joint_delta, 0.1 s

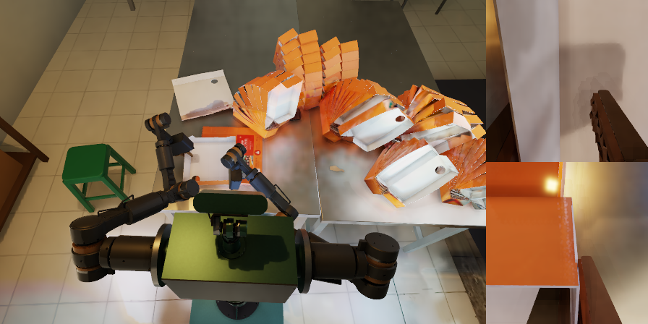R joints 148 -132 59 51 9 -108 -41, 411 38 50, -1 14 -99, -100 -9 0, 2. L joints -141 -121 64 -79 17 113 1, 545 263 51, 4 -41 -91, 9 -91 41, 22. Camera -153 -34 1195, 51 2 -86, 4 -100 0

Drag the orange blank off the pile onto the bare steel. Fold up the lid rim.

R500500499500501500500498 L503500500501499496501498
